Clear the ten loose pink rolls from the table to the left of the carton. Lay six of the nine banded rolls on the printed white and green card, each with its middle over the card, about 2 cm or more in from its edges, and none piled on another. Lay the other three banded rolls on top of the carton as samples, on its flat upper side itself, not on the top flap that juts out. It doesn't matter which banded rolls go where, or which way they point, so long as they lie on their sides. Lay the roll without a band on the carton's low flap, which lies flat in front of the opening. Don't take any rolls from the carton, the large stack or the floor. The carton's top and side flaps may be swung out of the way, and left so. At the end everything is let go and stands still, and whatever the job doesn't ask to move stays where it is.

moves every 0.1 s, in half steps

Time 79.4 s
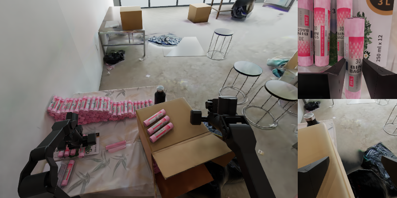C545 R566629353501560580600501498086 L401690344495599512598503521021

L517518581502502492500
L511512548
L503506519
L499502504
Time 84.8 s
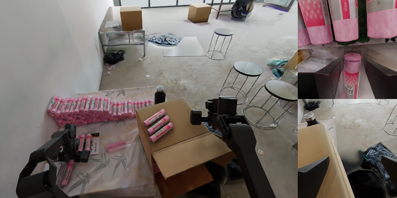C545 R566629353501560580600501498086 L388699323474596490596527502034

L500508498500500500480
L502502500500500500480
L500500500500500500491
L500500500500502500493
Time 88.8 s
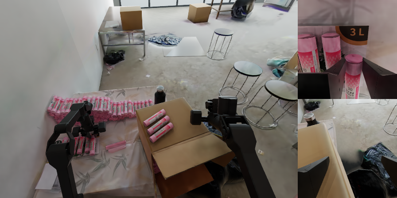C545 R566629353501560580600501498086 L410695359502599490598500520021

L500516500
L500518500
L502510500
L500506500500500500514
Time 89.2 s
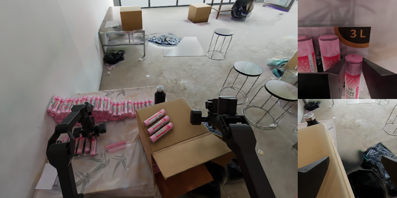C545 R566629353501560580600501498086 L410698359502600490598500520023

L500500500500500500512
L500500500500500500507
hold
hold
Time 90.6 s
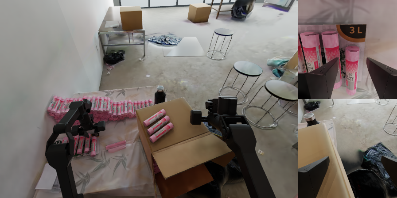C545 R566629353501560580600501498086 L410691359502599490598500520044

hold
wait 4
L502500500500496502500
L508500500500492502500
L512500501500486502500
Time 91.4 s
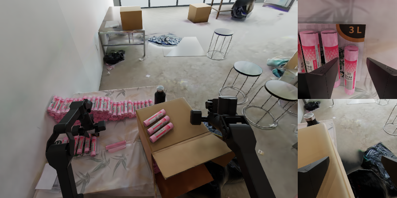C545 R566629353501560580600501498086 L411691359502600490597500524044

L516502500500482502500
L518502500501478502500
L521500499501474504500
L525500498501472504500
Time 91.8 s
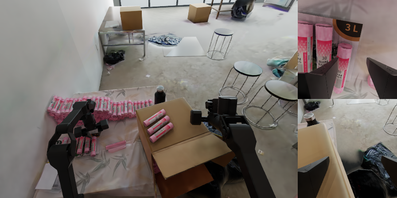C545 R566629353501560580600501498086 L415691359501600491592503539044

L528500497501468504500
L530502497501466504500
L530502497501462504500
L532502496501460504500
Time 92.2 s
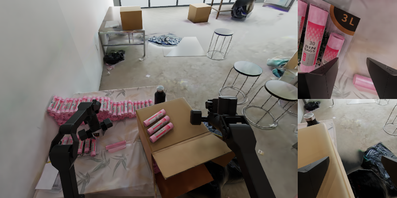C545 R566629353501560580600501498086 L421691359500600492580505560044

L534500496503460505500
L534500494503458505500
L535500492503458503500
L535502492503456503500
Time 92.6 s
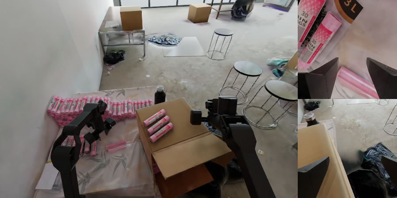C545 R566629353501560580600501498086 L428691358498600494559506580044

L535502492501456504500
L535500490503456505500
L534500488503456503500
L533502490503456503500
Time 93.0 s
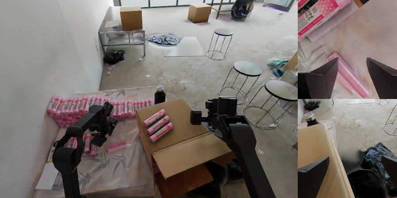C545 R566629353501560580600501498086 L435692357497600495532506594044

L533502490503456503500
L533500490503458503500
L532500489503460503500
L530500489504462501500
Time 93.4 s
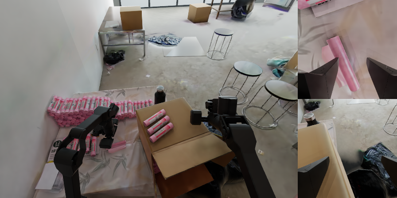C545 R566629353501560580600501498086 L441692355495600496504504600044

L526502488504464501500
L523500489504466501500
L523502491504468501500
L520502493503472503500
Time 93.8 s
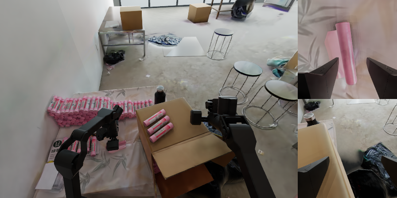C545 R566629353501560580600501498086 L446692353495600498481501598044

L516500494501476502500
L514498493502480500500
L512500495502484500500
L509500496502488500500
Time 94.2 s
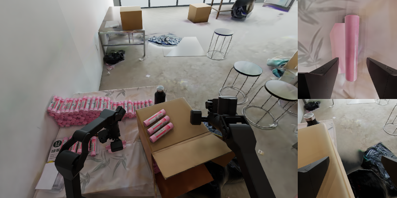C545 R566629353501560580600501498086 L448692352494600498469500595044

L507500498500494500500
hold
hold
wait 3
L500510502500502500496
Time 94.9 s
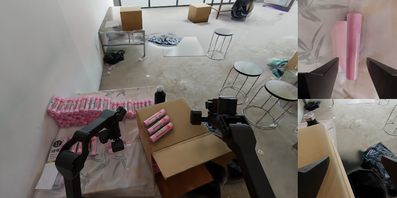C545 R566629353501560580600501498086 L449692352494600498467499594043

L501518504502504500500
L500526502
L500524500
L500516500
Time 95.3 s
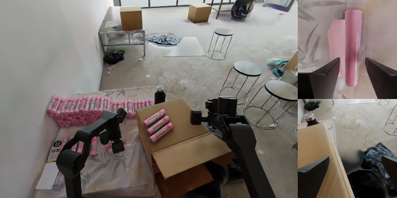C545 R566629353501560580600501498086 L449697352494600499468499595040

L500516500
L498518500
L498518500
L500516498
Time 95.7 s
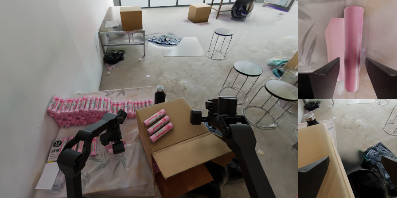C545 R566629353501560580600501498086 L449700352494600499468499595040

L500510498
L500504500500500500472
L498502500498500500472
L498502500500500500486
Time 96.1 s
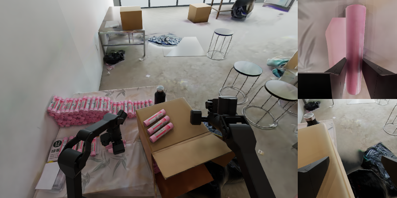C545 R566629353501560580600501498086 L449700352494600499468499595019

L500500500500502500493
L500502498500500500493
L498500500500500500493
L500490498
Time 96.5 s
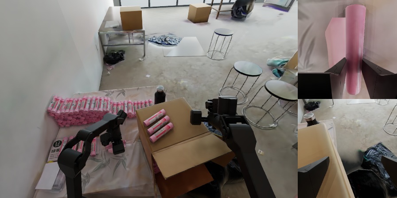C545 R566629353501560580600501498086 L449700352494600499469499595019

L500476498
L502480500
L502480500
L500476500
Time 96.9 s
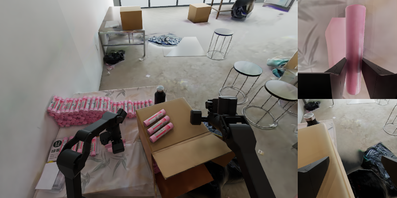C545 R566629353501560580600501498086 L449697352494600499469499595019

L500480500
L500492500
hold
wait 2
L508494494500504498490
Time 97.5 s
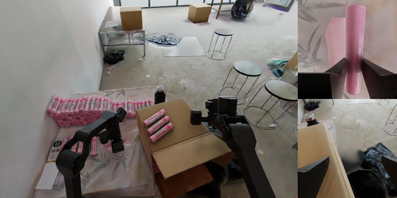C545 R566629353501560580600501498086 L449695352494600499469499595018

L530478472499518496490
L558460440498538491490
L580440411498558485504
L586430377495572480500
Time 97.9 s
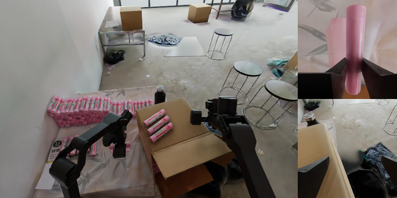C545 R566629353501560580600501498086 L461685339501600499499501600018

L583424350495584478500
L568424325496592476500
L546426314496596474500
L521436309494596474500
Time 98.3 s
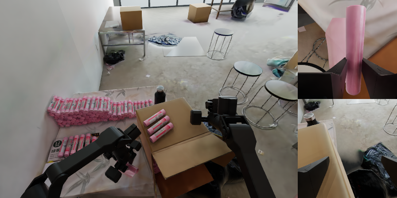C545 R566629353501560580600501498086 L474670303515598489559500581018

L496446318494594474500
L474458333494588474500
L461468358494578476500
L456478386495564480500
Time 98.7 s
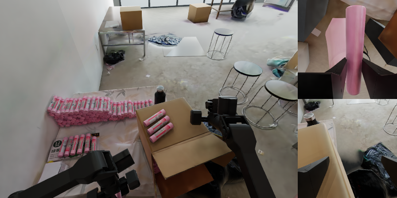C545 R566629353501560580600501498086 L468661271521594474593489535018

L463484419496548484500
L475492452498528491500
L490498481499512496500
L499500496
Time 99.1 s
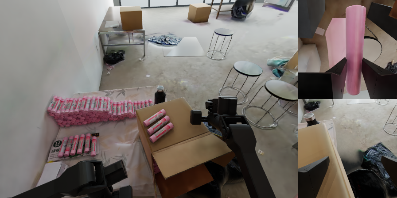C545 R566629353501560580600501498086 L464660262522592468597484518018

hold
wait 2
L504498501502506500500
L518490500509522498500
L538480497518544494500
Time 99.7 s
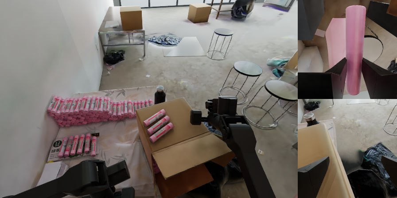C545 R566629353501560580600501498086 L467658262519593470598482508018

L560472490525566490500
L580470479530582487500
L594472464535592484500
L602476445535598482490
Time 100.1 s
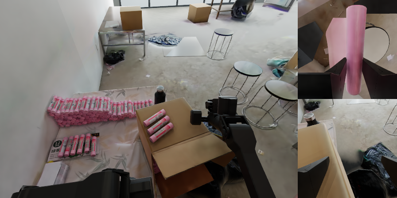C545 R566629353501560580600501498086 L482653256513597480583478448019

L603482427535600482490
L596490411533596483490
L584496403531588485490
L564498407524574487490
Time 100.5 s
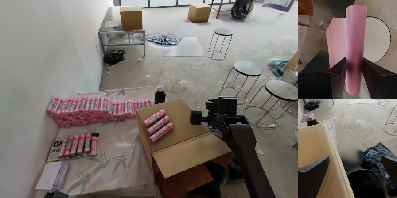C545 R566629353501560580600501498086 L500652238515599492531487406019

L546500423519556488490
L525502451512534493490
L509502482505514497490
L503500497
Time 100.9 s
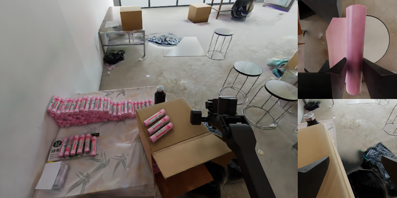C545 R566629353501560580600501498086 L504653230517598495510493401018

hold
hold
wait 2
L519518521506496501490
L563562578522490503490
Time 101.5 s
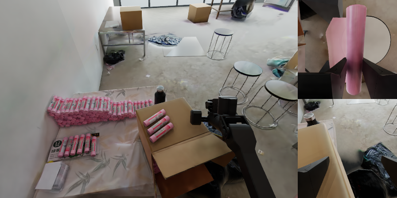C545 R566629353501560580600501498086 L507655233517599498512496401018

L600614653539480508490
L602654717550476515490
L570664742552476523490
L528642717543480527490
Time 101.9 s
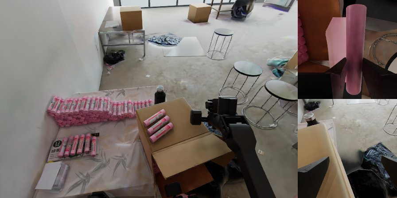C545 R566629353501560580600501498086 L523685275502595531524530408018

L503592645526488519490
L496540559510496509490
L500506508
hold
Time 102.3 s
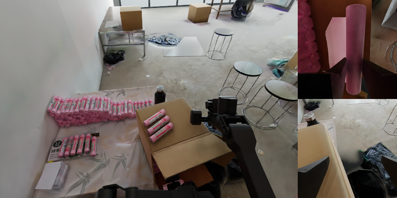C545 R566629353501560580600501498086 L523693287495592538525538411018

hold
hold
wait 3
L500506506
L500516510
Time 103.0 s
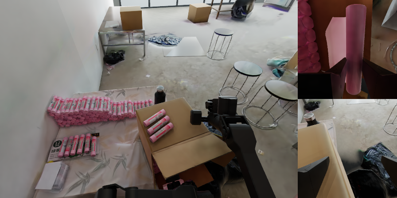C545 R566629353501560580600501498086 L523694288496592538526538411018

L497520512
L496522507
L496522509
L496522507
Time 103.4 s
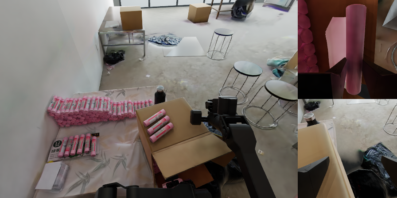C545 R566629353501560580600501498086 L523698289496592538526538411018

L499514506
L500506502500500500514
L500500500500500500512
L498502500500500502509
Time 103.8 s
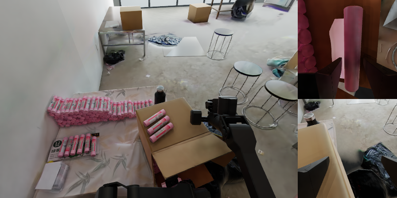C545 R566629353501560580600501498086 L523699290496592538526538411030

hold
hold
hold
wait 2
L501490496
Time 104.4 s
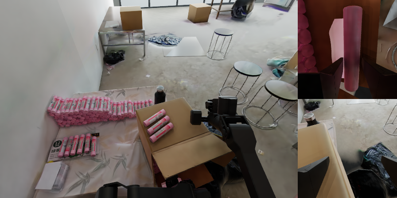C545 R566629353501560580600501498086 L523699290495592538526538411029

L500478492
L502474490
L502474490
L502472490
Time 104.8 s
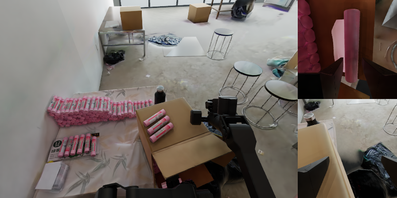C545 R566629353501560580600501498086 L523694288495592538525538411029

L505472489
L502480492
L501490496
hold
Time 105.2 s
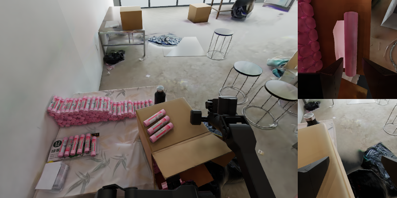C545 R566629353501560580600501498086 L523691287495592538525538411029

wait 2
L512492478494502492500
L531472425476508482500
L543452379461512474500
L533456391467510477500
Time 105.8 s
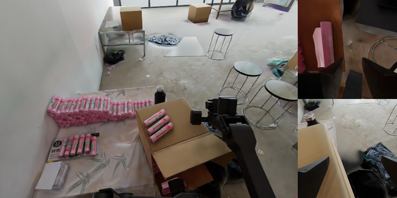C545 R566629353501560580600501498086 L529685271508597522524519405029

L513478448484504490500
L502496492
hold
hold
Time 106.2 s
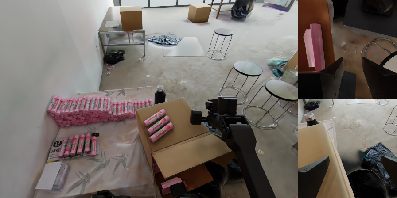C545 R566629353501560580600501498086 L530683267511598518524515404029

hold
hold
hold
hold
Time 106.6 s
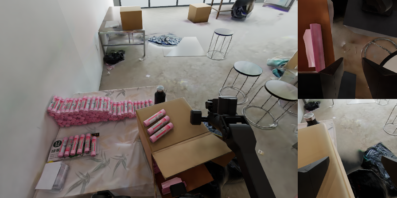C545 R566629353501560580600501498086 L530683267511598518524515404029

hold
hold
hold
hold
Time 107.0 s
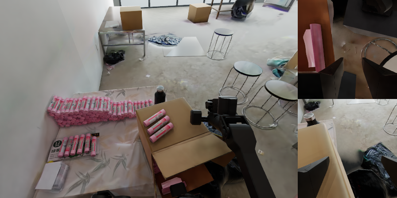C545 R566629353501560580600501498086 L530683267511598518524515404029

hold
hold
hold
hold
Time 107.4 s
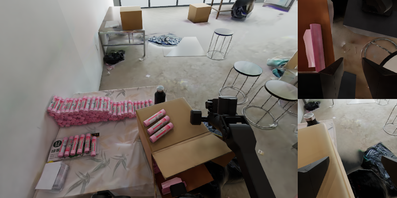C545 R566629353501560580600501498086 L530683267511598518524515404029

done
